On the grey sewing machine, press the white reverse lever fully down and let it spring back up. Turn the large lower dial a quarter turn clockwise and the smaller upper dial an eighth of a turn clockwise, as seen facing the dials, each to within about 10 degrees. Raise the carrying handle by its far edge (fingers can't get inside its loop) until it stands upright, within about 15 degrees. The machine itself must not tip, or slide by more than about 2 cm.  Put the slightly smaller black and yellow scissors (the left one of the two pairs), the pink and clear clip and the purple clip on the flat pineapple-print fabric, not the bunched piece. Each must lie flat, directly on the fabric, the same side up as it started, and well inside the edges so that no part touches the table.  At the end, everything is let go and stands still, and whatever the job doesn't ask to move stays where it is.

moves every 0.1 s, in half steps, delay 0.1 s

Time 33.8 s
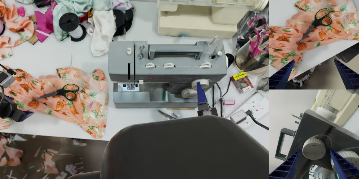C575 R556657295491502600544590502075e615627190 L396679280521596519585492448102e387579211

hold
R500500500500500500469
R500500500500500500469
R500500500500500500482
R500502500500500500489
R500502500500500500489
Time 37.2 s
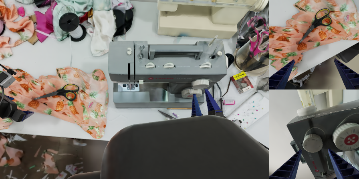C575 R555659288486498599479598499068e619624194 L396679280521596519585492448102e387579211

R492546477494470447500
R490548477494468445500
R490548479496468448493
R492546479496468448493
R492546479496466448488
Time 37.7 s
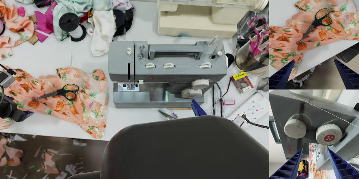C575 R552671282461516591529596496064e626612201 L396679280521596519585492448102e387579211

R491544481498466450491
R493544483500466450488
R493544481500464450492
R493544483504462452488
R495542486505460454492
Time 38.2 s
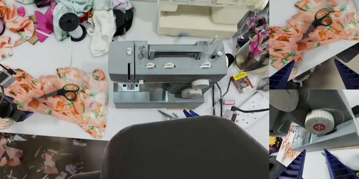C575 R549684277447540575570570513045e630604208 L396679280521596519585492448102e387579211

R497540490509460455488
R497536492511458457492
R498534494513456461488
R500534496515454463492
R504536496517454463492
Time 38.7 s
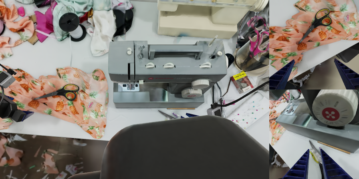C575 R549694274440557557580535549027e631602216 L396679280521596519585492448102e387579211

R504532498517454463500
R506528498514458469500
R506524502514464473500
R506518500509474481500
R502510502505484488500
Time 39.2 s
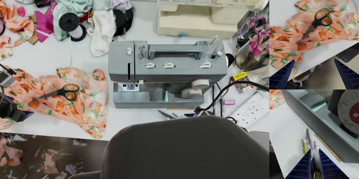C575 R550702273440567543561504579022e632600231 L396679280521596519585492448102e387579211

R502506500502492494500
hold
hold
hold
hold
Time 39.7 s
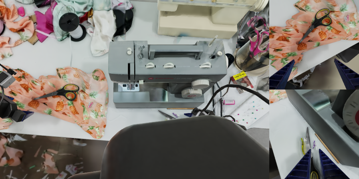C575 R550703273440569541556500583022e631600234 L396679280521596519585492448102e387579211

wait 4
R491520509
R483538517500496500500
R477546518500494502500
R479548516500494500500
R485538509
R492524505
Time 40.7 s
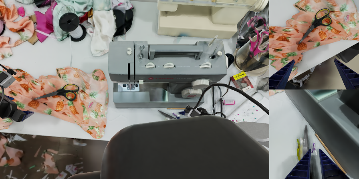C575 R546713277439569539553500585022e629610236 L396679280521596519585492448102e387579211

R496512502500500500479
R498504500500500500479
R498500500500500500490
R498500500500500500490
R498500500500500500490
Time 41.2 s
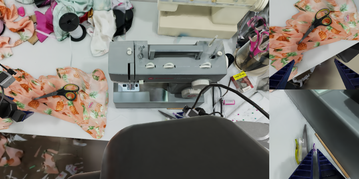C575 R546715277439569538553500585012e628612237 L396679280521596519585492448102e387579211

R498490500
R498478498
R498462494
R499452490
R497460490
R497470492
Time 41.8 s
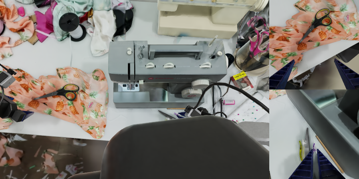C575 R546707276439569538553500585012e630606237 L396679280521596519585492448102e387579211

R498484496
R500494500
hold
hold
R480498499500498504490
R460498499500496504490
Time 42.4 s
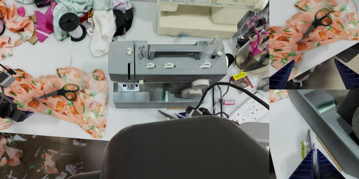C575 R545705275439569538553500585012e629604238 L396679280521596519585492448102e387579211

R422498498502492506490
R396494498501488508490
R378492495500486506490
R374490497500488502490
R366488494500488500490
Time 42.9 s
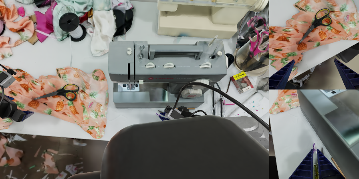C575 R523705275434567533546502589012e622617249 L396679280521596519585492448102e387579211

R368488494500488496490
R370490494500488494490
R372494496502490494490e384568555
R374498501501492492490e374560543
R373500505501494492490
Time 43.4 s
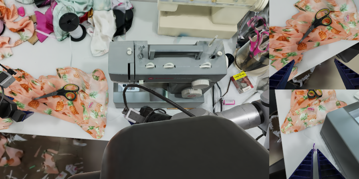C575 R492703273434570527539501592012e599634266 L396679280521596519585492448102e387579211

R373502511502494494490
R375510509500494494490
R391516514
R407520515500498498490
R443528510
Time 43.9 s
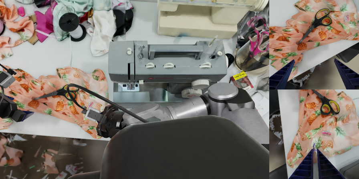C575 R458706273437574523533500594011e564642272 L396679280521596519585492448102e387579211

R469526510
R490526505
R496522500
R500514498500500500516
R500504498500500500516
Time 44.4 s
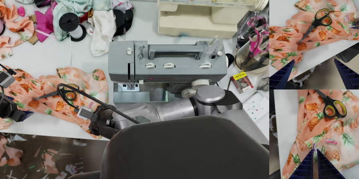C575 R451712275437574523533500594013e557643271 L396679280521596519585492448102e387579211

R498500498500500500512
hold
hold
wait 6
R500484500
R500468500
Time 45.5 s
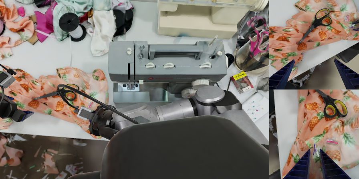C575 R451712274437574523534500594026e556643271 L396679280521596519585492448102e387579211

R496440498504490494500
R496424496511482485500
R508426497506490496539
R525440494495502508539
R538464497491508507540
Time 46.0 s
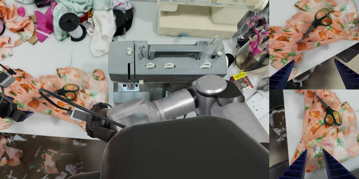C575 R453697273439577521527495596049e555636277 L396679280521596519585492448102e387579211

R527470492491508507540
R514484495496504504533
R504492498498502502516
hold
hold
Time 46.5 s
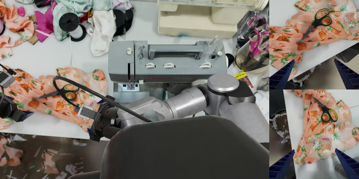C575 R458693272438575520532501595103e562636278 L396679280521596519585492448102e387579211

hold
hold
hold
hold
hold
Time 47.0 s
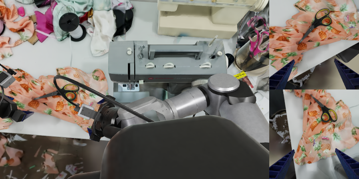C575 R458692272438575520532501595103e562636278 L396679280521596519585492448102e387579211

hold
hold
hold
hold
hold
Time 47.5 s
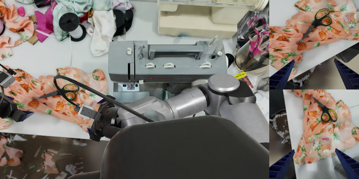C575 R458692272438575520532501595103e562636278 L396679280521596519585492448102e387579211

hold
hold
hold
hold
hold
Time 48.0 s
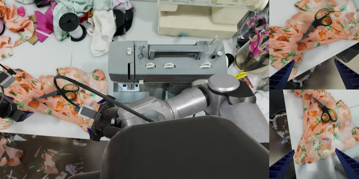C575 R458692272438575520532501595103e562636278 L396679280521596519585492448102e387579211

done
